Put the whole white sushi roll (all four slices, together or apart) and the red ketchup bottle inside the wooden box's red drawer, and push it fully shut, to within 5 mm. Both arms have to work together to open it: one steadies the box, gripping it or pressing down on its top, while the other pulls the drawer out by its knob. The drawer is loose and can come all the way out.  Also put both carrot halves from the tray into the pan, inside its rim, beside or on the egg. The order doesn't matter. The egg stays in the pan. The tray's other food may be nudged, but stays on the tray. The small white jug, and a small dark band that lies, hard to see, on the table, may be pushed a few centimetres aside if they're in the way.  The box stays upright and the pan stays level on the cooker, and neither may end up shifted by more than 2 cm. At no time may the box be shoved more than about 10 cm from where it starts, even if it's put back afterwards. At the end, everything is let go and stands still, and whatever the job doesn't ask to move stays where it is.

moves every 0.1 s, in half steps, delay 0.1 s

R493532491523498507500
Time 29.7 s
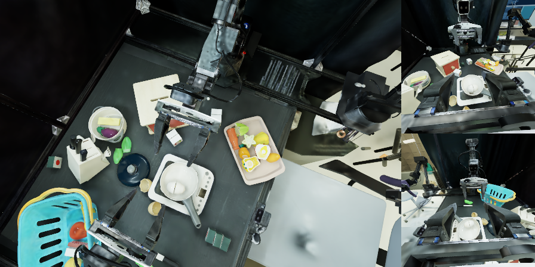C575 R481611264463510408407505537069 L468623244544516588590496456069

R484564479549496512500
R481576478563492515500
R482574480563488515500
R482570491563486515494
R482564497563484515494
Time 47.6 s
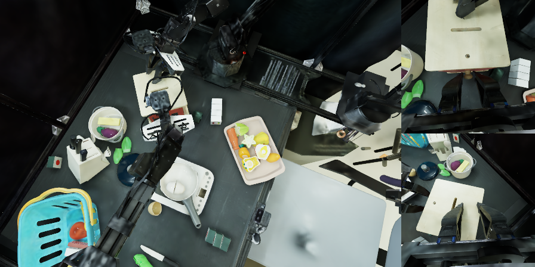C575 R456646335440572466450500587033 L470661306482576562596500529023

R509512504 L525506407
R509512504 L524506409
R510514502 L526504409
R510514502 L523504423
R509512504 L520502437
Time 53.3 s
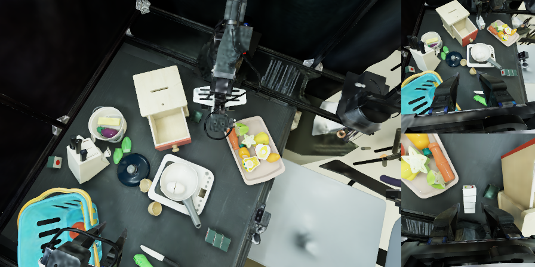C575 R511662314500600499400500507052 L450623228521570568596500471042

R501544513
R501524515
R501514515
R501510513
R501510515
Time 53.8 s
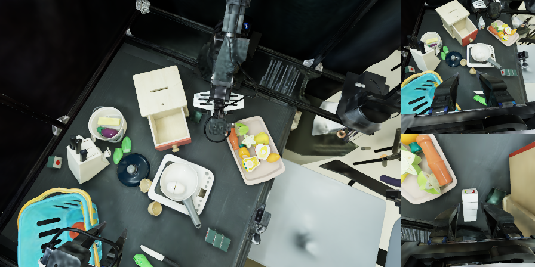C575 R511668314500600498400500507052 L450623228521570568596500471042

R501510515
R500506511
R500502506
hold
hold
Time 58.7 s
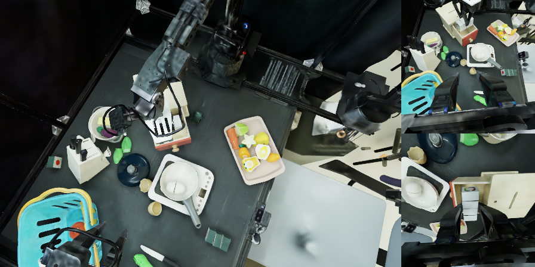C575 R471646295497600503475496597036 L450623228521570568596500471042

R506594513
R505584515
R505578515
R506556513504500495490
R506534513504500495490
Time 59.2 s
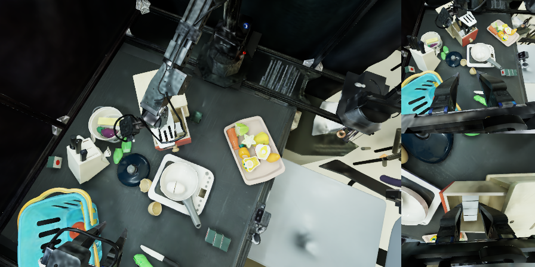C575 R470662295497600503475496597036 L450623228521570568596500471042

R508522514506500496514
R508520514506500496508
R508518514505498498505
R508518512
R507514509
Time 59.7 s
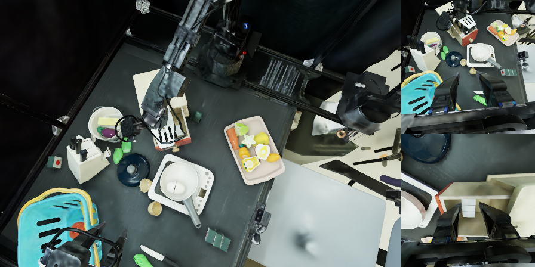C575 R470664296498600504476496597044 L450623228521570568596500471042

R505510508
R505506504
hold
R503452499
R502402494
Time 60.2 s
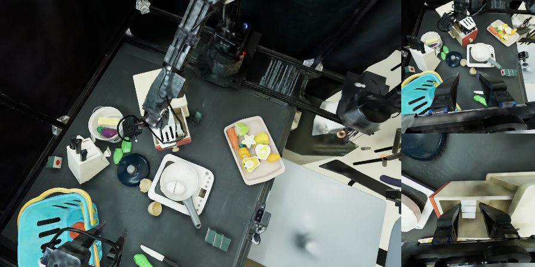C575 R471666297499600506475494597044 L450623228521570568596500471042

R505364487
R511356483495496502500
R538396478494470500500
R563436475494448500500
R581466473496434499500
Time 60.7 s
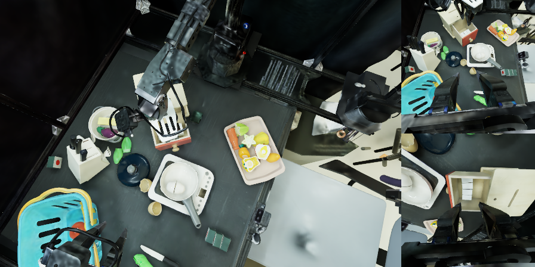C575 R476645297500600508465493594044 L450623228521570568596500471042

R592478473496432499500
R594492478497432497500
R593498480497432497500
R591506481497432497495
R591512481497432497495
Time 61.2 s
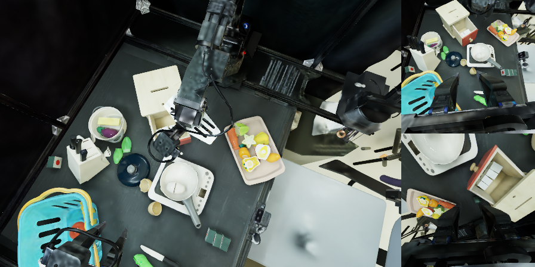C575 R495644292499600507422495563043 L450623228521570568596500471042

R590522483497432497500
R588528482497432497500
R588534482498432495500
R589536480500432496500
R579534483500440496500
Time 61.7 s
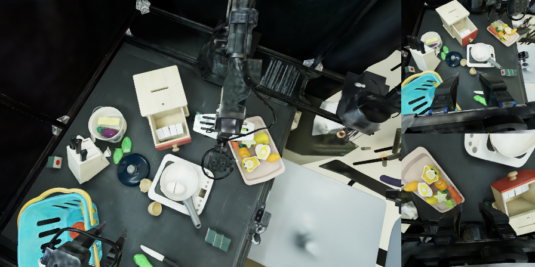C575 R514650289498600506401497514039 L450623228521570568596500471042

R571530486500446496500
R553522490499462497500
R540516492499472497500
R524510494501486498500
R512502496499494497500
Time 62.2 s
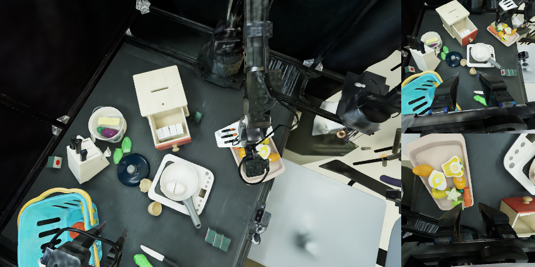C575 R526655287498600505402499480039 L450623228521570568596500471042

R506498496
R506496496
R505496498
R505496498
R503496497
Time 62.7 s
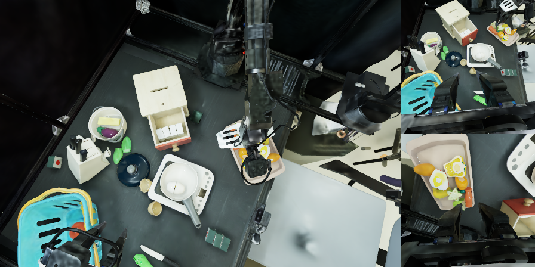C575 R526656287498600506402500479039 L450623228521570568596500471042

R503496497
R503498497
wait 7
R498540506500498500500
R495584513
R493594519
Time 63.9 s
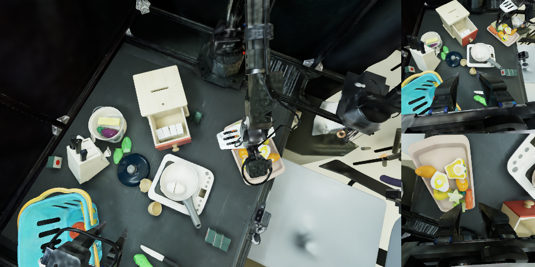C575 R527658286499600503402500478039 L450623228521570568596500471042

R494578517
R492546514
R494528515
R499524521508498501500
R499518519508498501500
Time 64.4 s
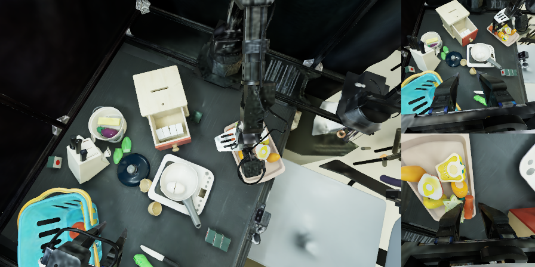C575 R526668286499600502402499478038 L450623228521570568596500471042

R500516517508498501500
R499516519508500501500
R500516517506500500500
R501514515506500500500
R500504504
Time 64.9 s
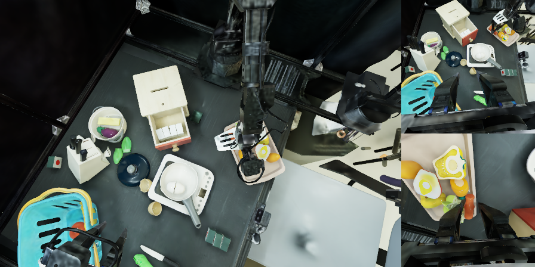C575 R526670288498600505403499477038 L450623228521570568596500471042

hold
hold
hold
R498500499500500500472
R498500499500500500472
R498500499500500500483
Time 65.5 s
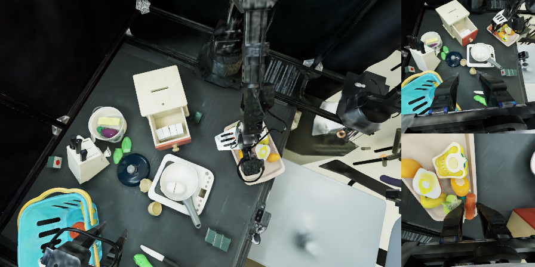C575 R526670288498600505403500477027 L450623228521570568596500471042

R499500497498500499486
R498500499500500500486
R500500500500500500486
R499462497
R500426496
R477400493496522499490
R455394494494542500490
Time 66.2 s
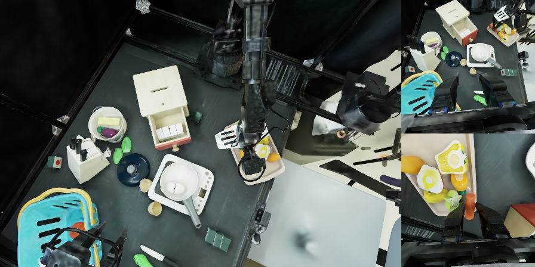C575 R526664289498600508402500478025 L450623228521570568596500471042

R430404497496562500490
R419414499496570500490
R415422500496572500490
R415424500496574500490
R411432503496574500490
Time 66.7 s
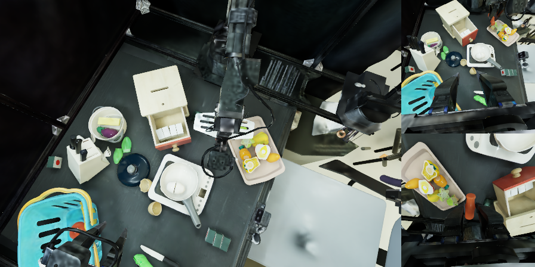C575 R511647291501600508403499525025 L450623228521570568596500471042

R409442504495574502490
R401460503495574502490
R396472503495574502490
R393484506496574500490
R392494508497574501490
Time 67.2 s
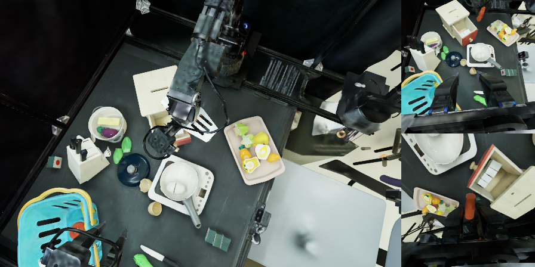C575 R491639293504600505432499573025 L450623228521570568596500471042

R402496505497566501490
R411496503497558501490
R434496500497542501490
R449496500499532502490
R471494498499516502490
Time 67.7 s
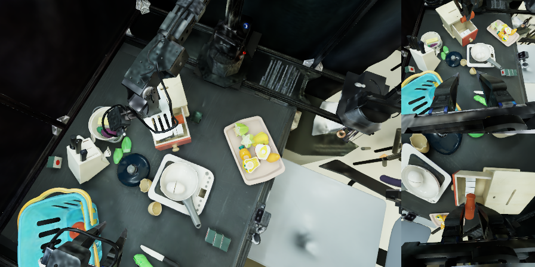C575 R473640295506600503470499595025 L450623228521570568596500471042

R482492495497508503490
R491492495
R491492495
R491492495
R493492497
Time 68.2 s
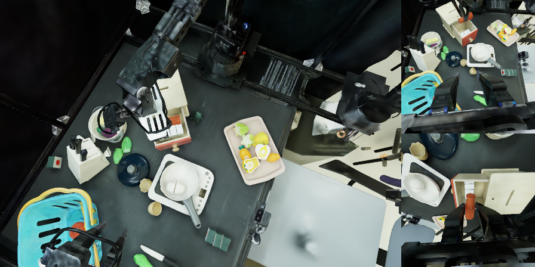C575 R471640295506600503474499597025 L450623228521570568596500471042

R493494497
R494494498
R497494497
R499496497
hold
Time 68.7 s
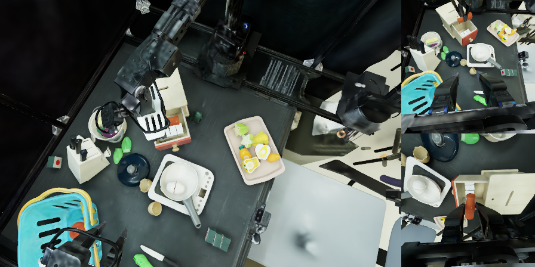C575 R470639295506600502475500597025 L450623228521570568596500471042

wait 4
R501524503
R500550504
R504582506
R506602507
R507598509506498496490
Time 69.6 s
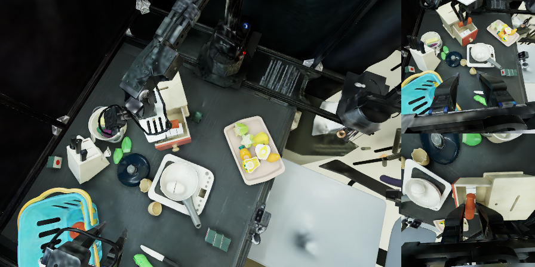C575 R469646294504600499476502597025 L450623228521570568596500471042

R507586511506498496490
R509556510504498495490
R509534510503498497490
R509522510504498495514
R508518512506498496512
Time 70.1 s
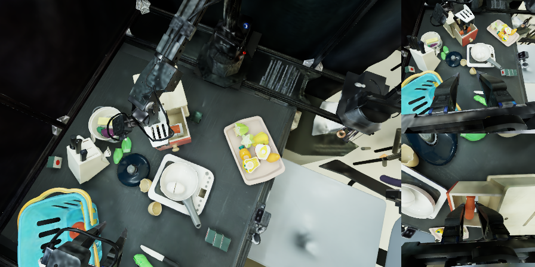C575 R469657294504600499476502597026 L450623228521570568596500471042

R507518511506498496509
R507516511
R505512508
R506508507
R506508507
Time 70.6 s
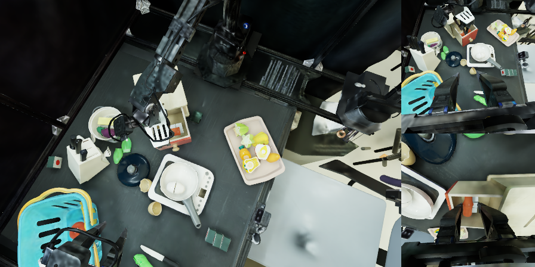C575 R469658294505600501475501597036 L450623228521570568596500471042

R504506506
R503504503
hold
hold
R501446498 L524518537498486499500
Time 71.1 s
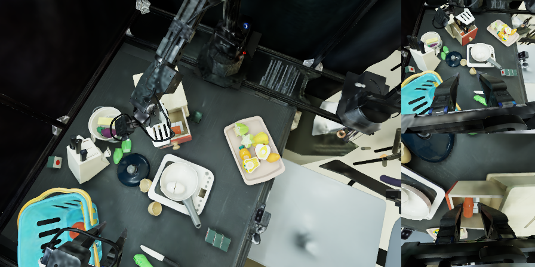C575 R470659295506600502475500597036 L450623228521570568596500471042

R500396500 L549540574496472500500
R492384516489482507500 L572548598497470503505
R483400534476466512500 L577544606498472506505
R475438559470452516508 L574542609498470506506
R475464576468446518508 L571542611498468506500
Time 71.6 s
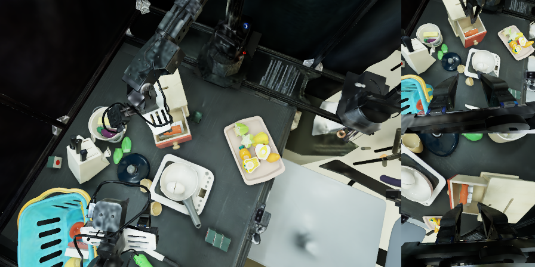C575 R470644301504600499459503591038 L460634245505575566600498495046

R475480583466442517509 L572542609499466504505
R477486583466440517505 L573542607499464504500
R478486581466442517508 L565542606499466504500
R478486581466442517506 L555542604499470502500
R478486579466444515508 L531538587500480500500
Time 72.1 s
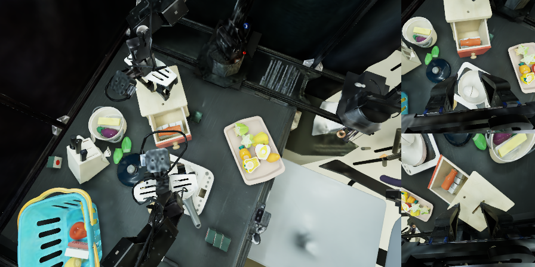C575 R465641321498597476418512556051 L475648268485578561597502522051

R478486579466444515505 L512532571503492499500
R480488580466442515508 L500510545505496498500
R480488580465442512506 L491488529505496498500
R480490580466442511508 L494476515507498498500
R476486579467442513505 L498472510507498498500
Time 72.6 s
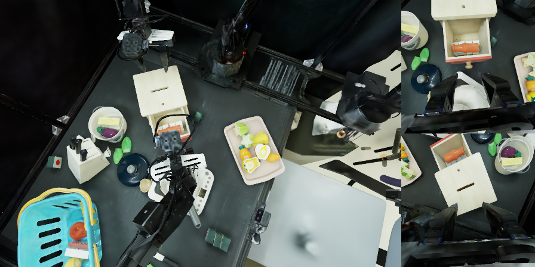C575 R462641341505590456400508505063 L478657277481579559596503528051

R477506560472454513505 L498472510505498498500
R482532542477466509500 L499474508
R486560514487484506500 L498476506
R489576494493496502500 L497480503
R495580485 L499480504
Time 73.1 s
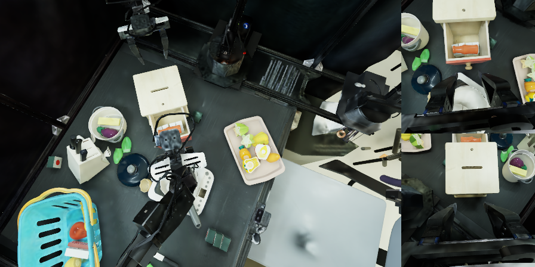C575 R459650352514583446403499474069 L478655278481578559596502528051

R498572482 L499486504
R498552482 L499492502
R501538485
R500520489
R499508491
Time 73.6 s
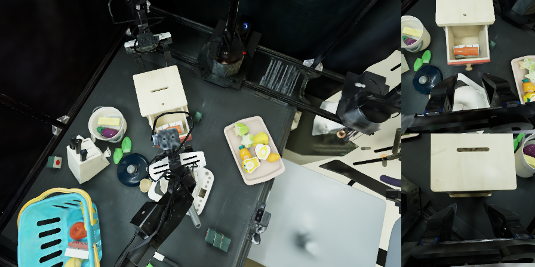C575 R459662351514583446403499475069 L478654278481578560596501529052

R497500490
R497498490
R497498490
R498498495
hold
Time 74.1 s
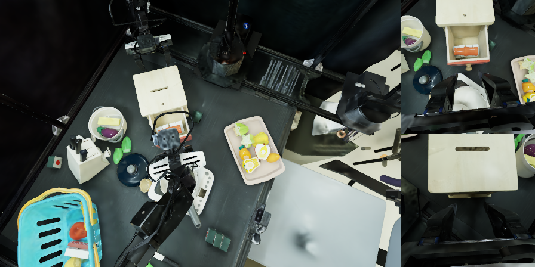C575 R459662350513582445403499475069 L478654279481578560596501529052

hold
hold
R501500492 L499522519
R504498484 L498544538
R505500481 L490556550504502501500
R506498479 L480554552505500504500
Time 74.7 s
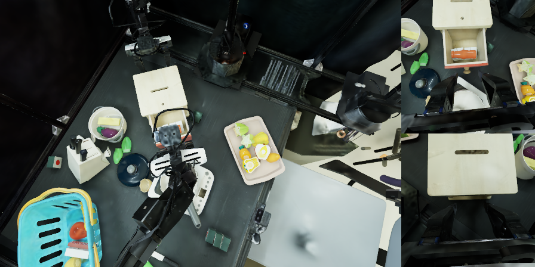C575 R459662348514582444403499475069 L478655282482577562596500528052

R504496472 L476538557509500504500
R505496464 L471530560511500504500
R506498455 L461522564511500504500
R505498453501504503500 L455520567511498504500
R509498448 L466518556507498503500
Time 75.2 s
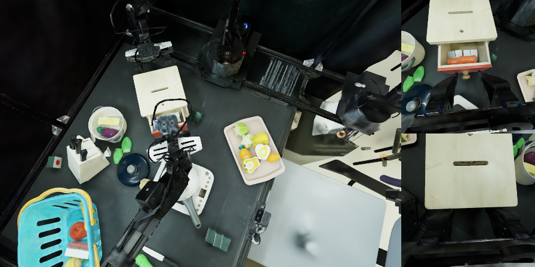C575 R460662342513583445403499476069 L474659295481571568597500526052

R514496447 L477518543
R509496465 L487516523
R509496478 L492516510
R508496486 L495518502
R505496487 L496520500
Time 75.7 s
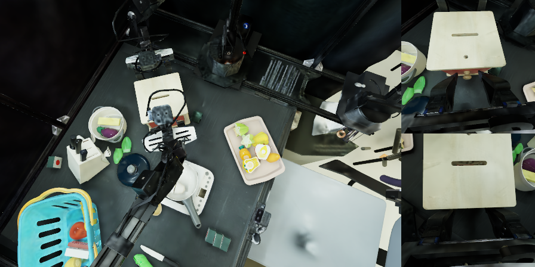C575 R460662337512583445403498477069 L471659302481568571596500527052

R506496485 L496520499
R507496488 L496518499
R506496489 L496514499
R505496491 L496508500
R505498493 L496504500
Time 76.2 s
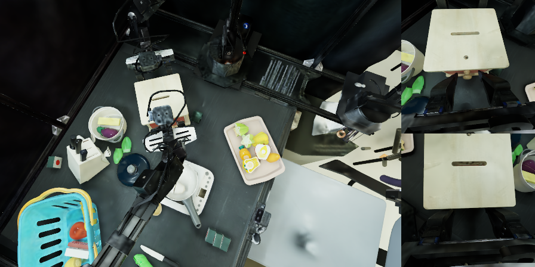C575 R461662336512582445403498477069 L471661302480569570596500527052

R503498497
hold
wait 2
R496492516
R492484533
R488438543 L503470465
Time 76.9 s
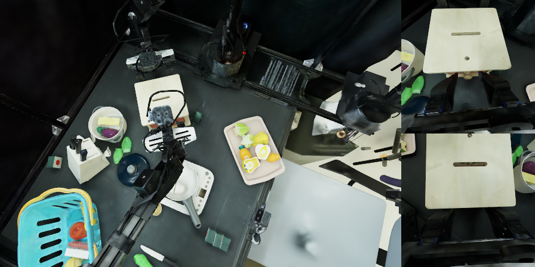C575 R462661335513582444403500476069 L471661302480569570596500527052

R479396550 L506438427
R494384532506504507500 L497416394502510501500
R515396510512502507500 L492416379504520500500
R547438471518500509496 L480430373505526498500
R569474443523498513500 L465444373505526498500
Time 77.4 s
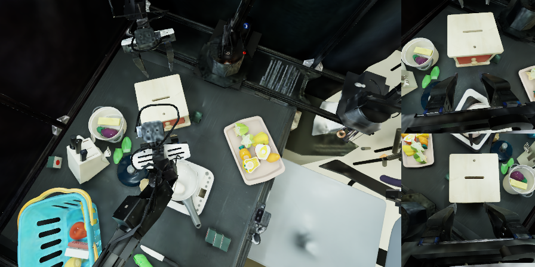C575 R466642338514583446403501475068 L467650285483568571598501522052

R585498428524498511494 L459450371505526498500
R589506425524498511500 L457456372504526500500
R585510423524498511494 L452460373504526501500
R584510421523498513500 L450462374502524501500
R580514419523498513495 L450464374503524499500
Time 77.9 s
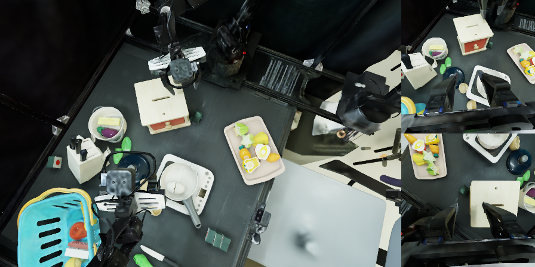C575 R488640319512592461404501473060 L457636259499564577600500501052

R579518417523496513500 L452470373501522498500
R576526413520496514495 L454472373500522496500
R572526407520496516500 L454474373500522496500
R570526400518496515494 L459480388498518495500
R571526398516496515500 L467488400494514493500
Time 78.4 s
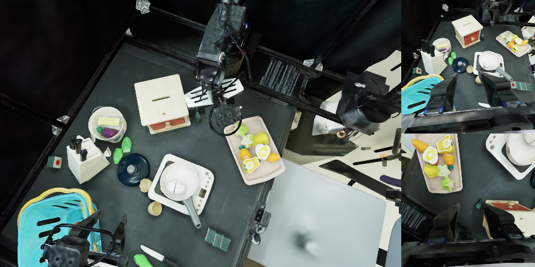C575 R511647303509598481404503471053 L445624233513560579598504481052

R572526395517496513495 L482500425492510493500
R574526391515496512500 L488508446492508493500
R564524400513498511500 L498514471491504495500
R556520410511498511500 L505520487491502495500
R534512427505500508500 L510522495493502497500
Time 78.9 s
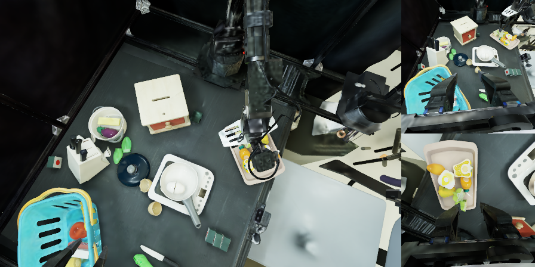C575 R530654285503600498405502468047 L440620220519558579597502475052

R521506439502500507500 L508524497492502499500
R500500455 L507524498492502499500
R489496466494502504500 L507524498492502499500
R483492472493504502500 L507520498494502500500
R482490474493504502500 L504512500
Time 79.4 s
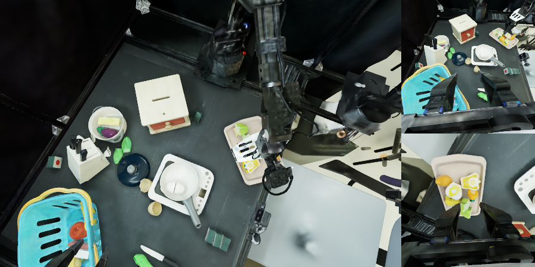C575 R537657279501600503406502467047 L441621220520560578597500474052

R480490473493504502500 L504506501
R480492473492504503500 L504502501
R482494480493502502500
R488496487
R492496493
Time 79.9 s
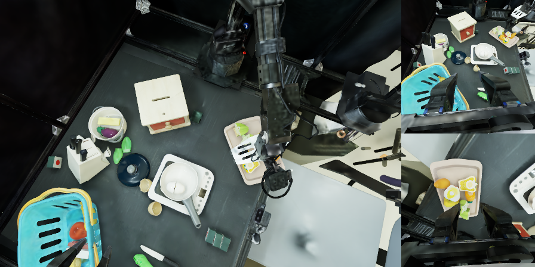C575 R536656277500600501405500468047 L441623220521561577596500474052

R497498497
hold
hold
hold
hold
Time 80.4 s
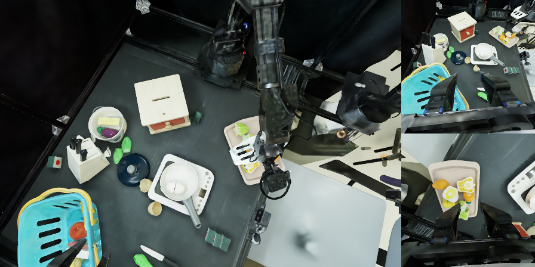C575 R535656276500600500405500468047 L441623220521561577597500474052

R502542505
R503584510
R503594516
R503578516
R503546514
R501528515
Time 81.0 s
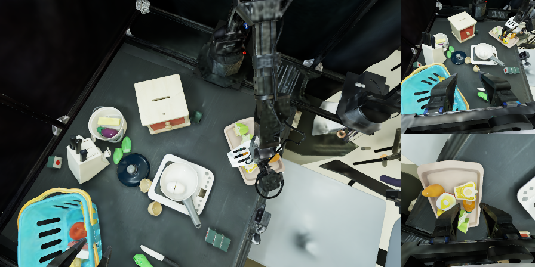C575 R535668275500600498405499468047 L441623220521561577597500474052

R501516515
R501512515
R503512516
R501512513
R502508511
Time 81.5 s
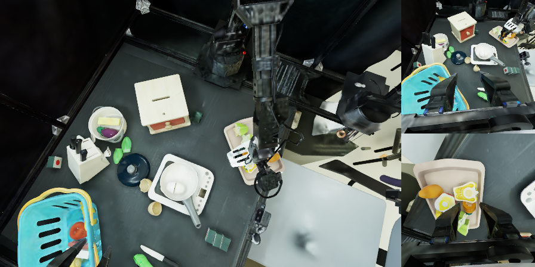C575 R535670276500600498405500468047 L441623220521561577597500474052

R502506507
R503502503
hold
hold
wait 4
R500502500500500500469
